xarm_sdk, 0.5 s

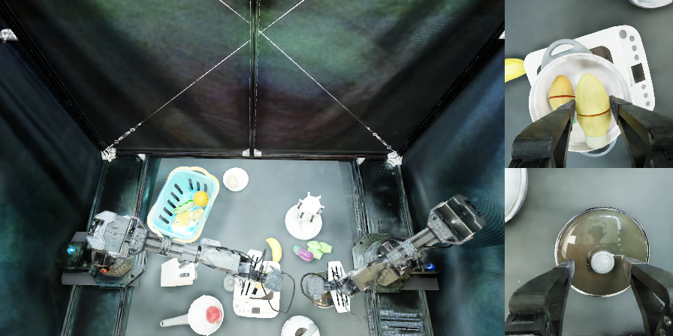R -100 -257 39, -3 28 -96, 100 9 -1, 49. L -86 -23 107, -11 -34 -93, -96 29 0, 35. Camera -233 3 1240, 44 0 -90, 1 -100 1
right.set_servo_cartesian([-100.2, -256.8, 38.9, -179.4, -16.1, 94.9])
right.set_gripper_position(667)
left.set_servo_cartesian([-85.8, -23.1, 107.2, 179.7, -21.1, -107.0])
left.set_gripper_position(471)

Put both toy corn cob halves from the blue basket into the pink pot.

right.set_servo_cartesian([-95.4, -259.0, 25.9, -179.7, -15.4, 94.3])
right.set_gripper_position(679)
left.set_servo_cartesian([-87.2, -26.1, 84.8, 179.5, -19.9, -107.2])
left.set_gripper_position(0)
